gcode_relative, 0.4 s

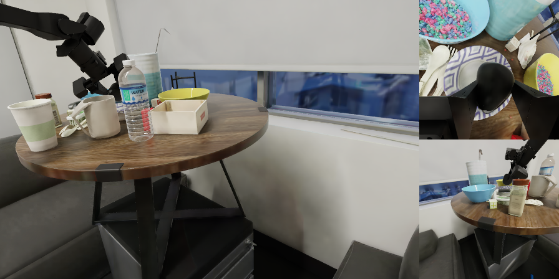R 627 99 92, 62 10 -77, 61 -67 41, 39. Camera 129 -611 229, 76 54 -37, 56 -82 -6

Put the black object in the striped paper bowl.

G91 G1 X3.2 Y1.3 Z-7.9 A0.0 B0.0 C0.0 S33.8
